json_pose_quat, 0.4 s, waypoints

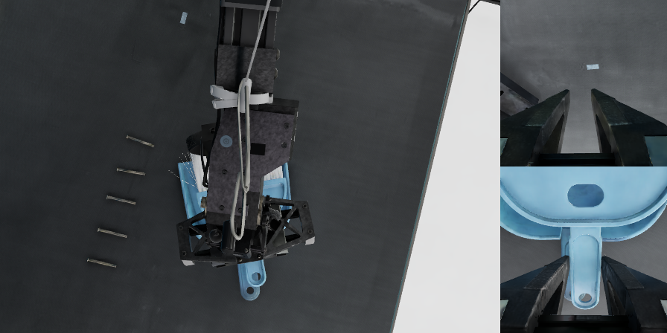R -108 24 59, -9 16 -98, -90 -43 1, 24. L 124 293 132, 0 0 -100, 1 -100 0, 16. Camera -109 8 693, 5 -13 -99, -96 -27 -1
{"right": {"position": [-0.108, 0.024, 0.059], "rotation": [0.044, -0.843, 0.530, 0.083], "gripper": 0.024}, "left": {"position": [0.124, 0.293, 0.132], "rotation": [0.001, -1.000, -0.005, 0.002], "gripper": 0.016}}

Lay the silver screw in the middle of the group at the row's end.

{"right": {"position": [-0.105, 0.028, 0.066], "rotation": [0.050, -0.842, 0.530, 0.087], "gripper": 0.000}, "left": {"position": [0.123, 0.293, 0.132], "rotation": [-0.001, -1.000, -0.004, -0.002], "gripper": 0.017}}
